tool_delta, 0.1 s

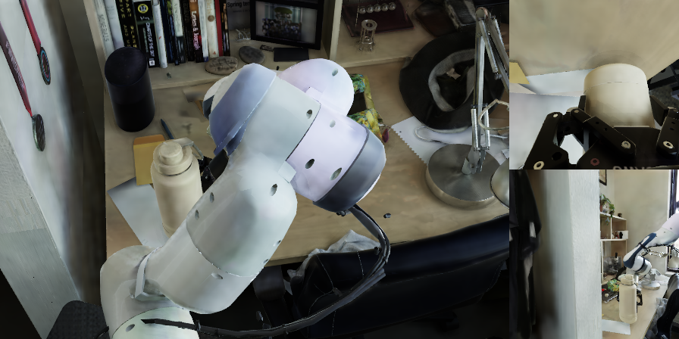R -150 1107 806, -66 70 -28, 38 -2 -92, 86. Camera 1175, -1 77 64, 100 1 0

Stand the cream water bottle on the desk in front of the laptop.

R542504464508499506459
